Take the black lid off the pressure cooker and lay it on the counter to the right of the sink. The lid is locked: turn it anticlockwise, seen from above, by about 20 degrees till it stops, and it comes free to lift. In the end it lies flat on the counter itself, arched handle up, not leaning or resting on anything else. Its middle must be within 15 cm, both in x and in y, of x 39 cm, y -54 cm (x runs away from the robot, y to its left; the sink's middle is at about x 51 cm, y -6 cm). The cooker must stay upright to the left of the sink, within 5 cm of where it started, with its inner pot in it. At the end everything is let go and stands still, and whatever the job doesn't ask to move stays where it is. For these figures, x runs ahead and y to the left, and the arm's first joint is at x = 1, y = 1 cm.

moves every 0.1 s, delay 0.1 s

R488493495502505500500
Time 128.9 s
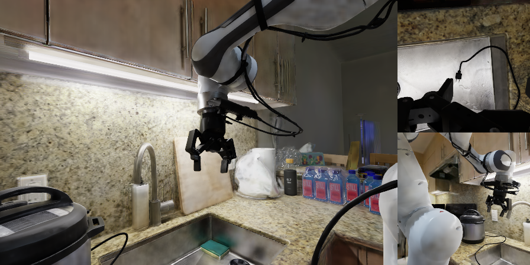C499 R505529375495596474421480442085e588445305

R475486490504510500500
R471483488505511500500
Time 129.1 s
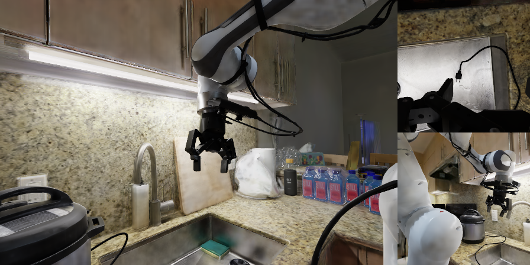C499 R504529375495596474420481443085e588445304

R463478485507513501500
R459476484508515501500
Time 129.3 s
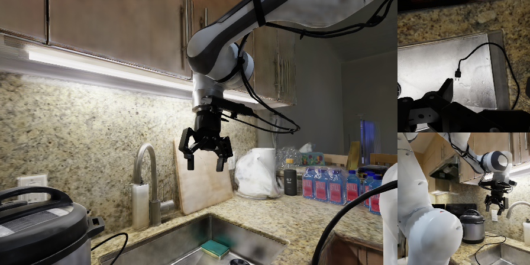C499 R500528373495597477417483447085e587445304

R464478486507515502500
R462478485507515502500
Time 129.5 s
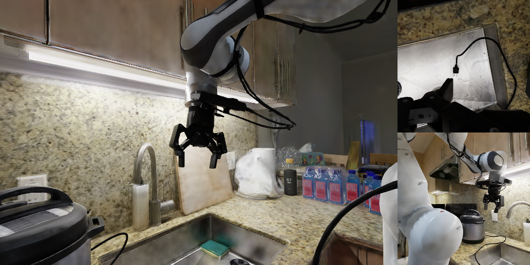C499 R494525370493598481414485452085e587445303

R460478485507516502500
R464481487506515502500
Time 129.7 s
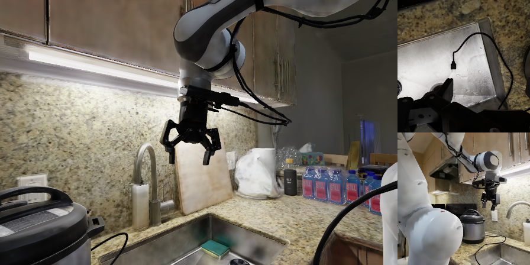C499 R489523368492599485411486457085e587445302

R461481485506515502500
R458481485506516502500
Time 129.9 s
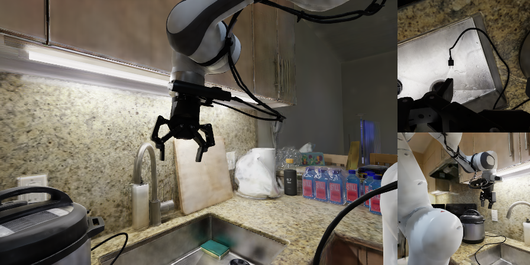C499 R484520366491599489408487463085e586445301

R462483488505514501500
R459484487506515501500
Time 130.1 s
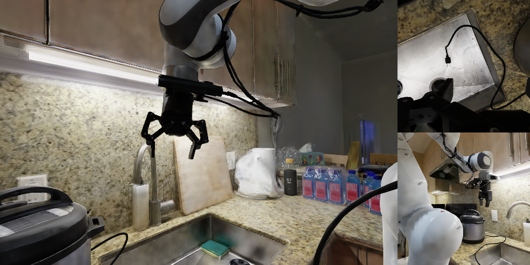C499 R479518363490599492406488469085e585446300

R456485488506516501500
R461487492506514500500
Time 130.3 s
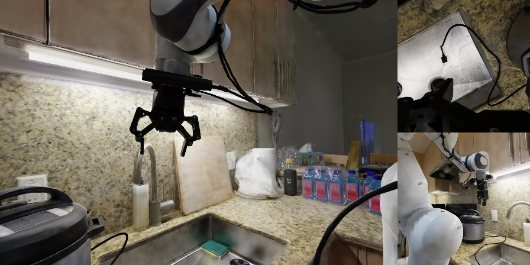C499 R474516360488599495404488475085e584445300

R459487492507515500494
R456487492507516500494
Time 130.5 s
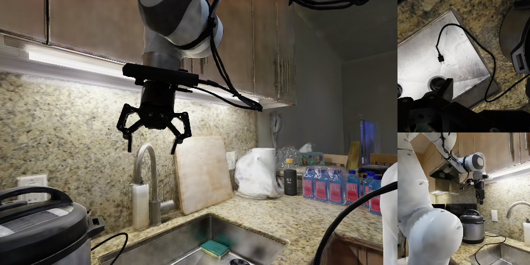C499 R469514357488599499402488482084e582445300

R460488494507514500500
R457488493507515500500
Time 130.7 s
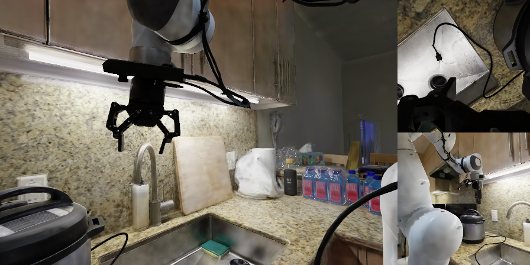C499 R463513355488599503401489488079e580445301

R455488493507516500500
R459489495506514500500
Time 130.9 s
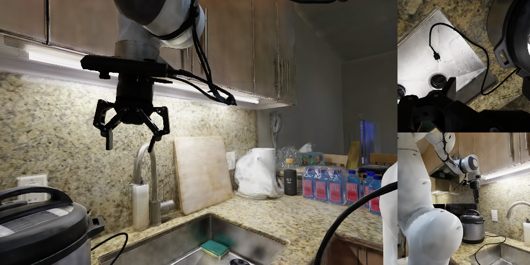C499 R458512353489599507401489495079e577445302

R456489493506515500500
R453490492506516500500
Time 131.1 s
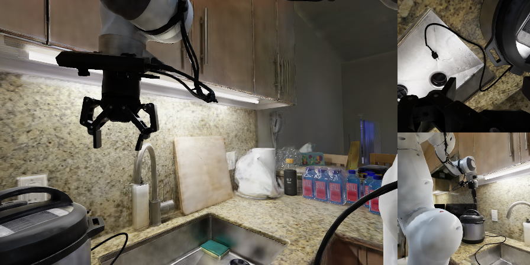C499 R453511351489599512401489501079e574445304

R458490493506514500500
R456491490505515500494
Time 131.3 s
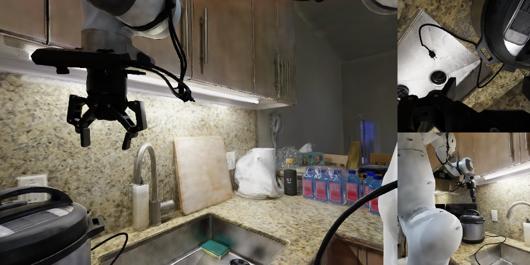C499 R447510349490598516401488508079e570444306

R456492489505516499494
R461492491504514499495
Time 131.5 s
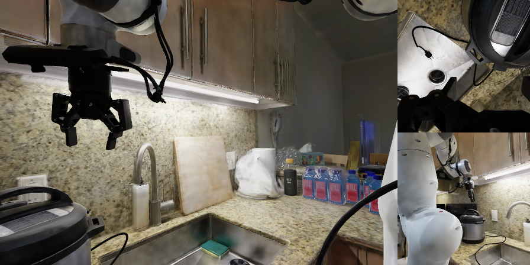C499 R441509347490597520402487514075e566445309

R458493489504515499500
R457494489504516499500
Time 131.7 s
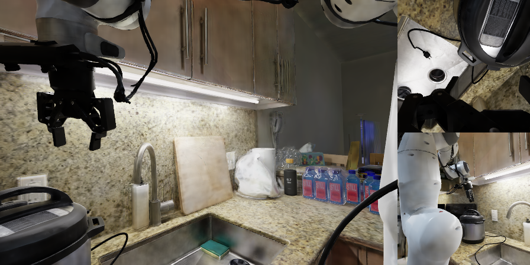C499 R436509345491597524403486520073e561445312

R460495489503515499500
R462498488502513499500
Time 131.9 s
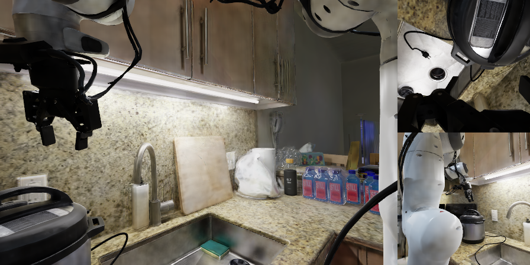C499 R431508343493596528405486526073e555446316

R466499490501512499500
R471499492501511499500
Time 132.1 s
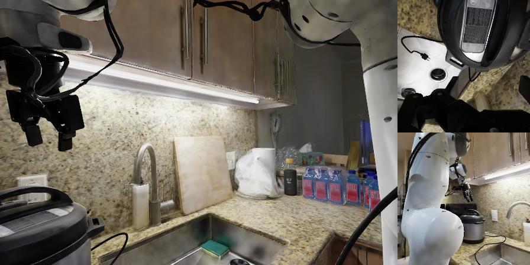C499 R426508341495595530406485531073e550448320

R477498494501508499500
R481498495501507499500
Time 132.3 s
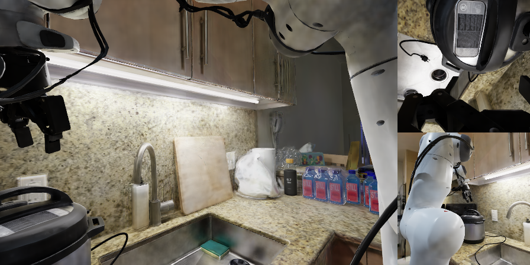C499 R422509340496595532408484535073e545450322

R485497496501506499500
R487497497501506499500
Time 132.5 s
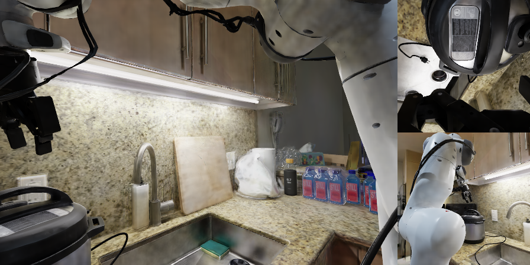C499 R420509339497595532409484537073e541452324

R488497497501506499500
R488498497501505499500
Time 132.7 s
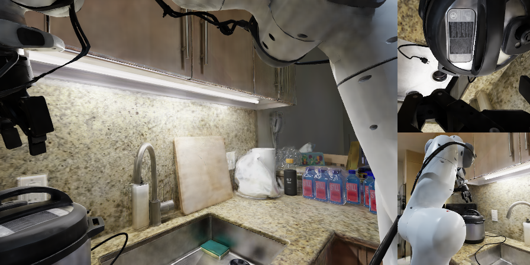C499 R418509338498594533409484539073e539453324

R488499497501505499500
R490499498500505499500
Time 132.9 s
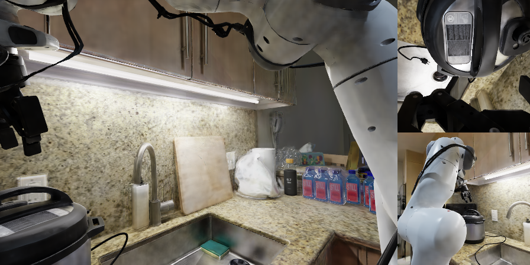C499 R417509337498594534410484540073e537455325

R493498500500504499500
R496497502500503499500
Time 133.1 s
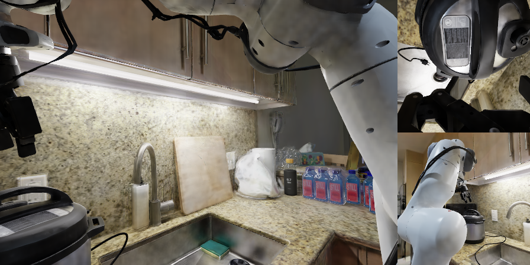C499 R416510337499594534411484542073e535456325

R498496503
R499496503
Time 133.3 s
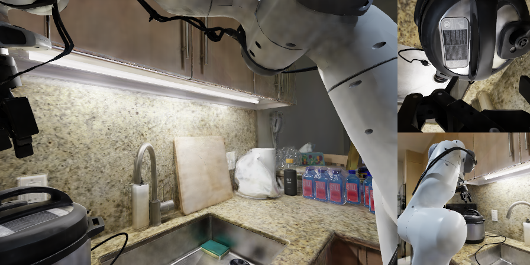C499 R415510337499594534411484542073e534456325

R499496502
R499497501
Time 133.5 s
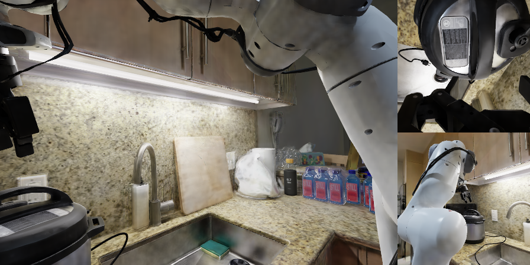C499 R415510337499594534411484543073e534457325

hold
hold
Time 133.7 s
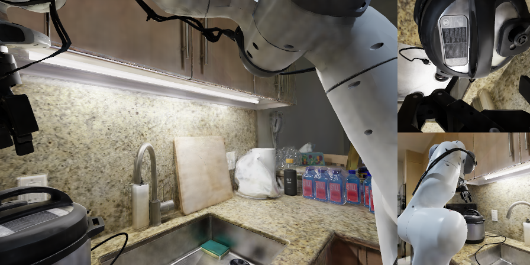C499 R415509337500594534411484543073e533457325

hold
hold
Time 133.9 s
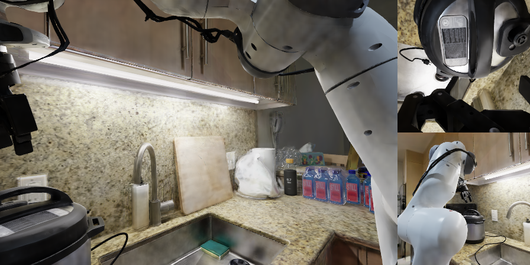C499 R415509337500594534411484544073e533457325

hold
hold
